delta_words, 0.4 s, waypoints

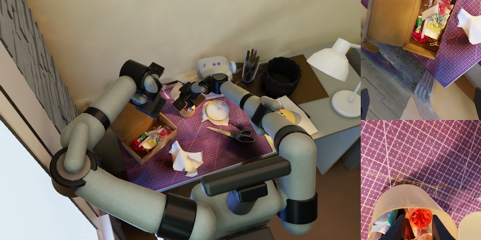R 19 1232 812, -35 94 1, -70 -27 66, 22. L -120 896 590, -6 96 28, 89 18 -43, 89. Camera 1293, 0 86 51, 100 0 0

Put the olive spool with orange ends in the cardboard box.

R down 2 away 1 tipaway 0 close 1 L right 1 down 2 near 1
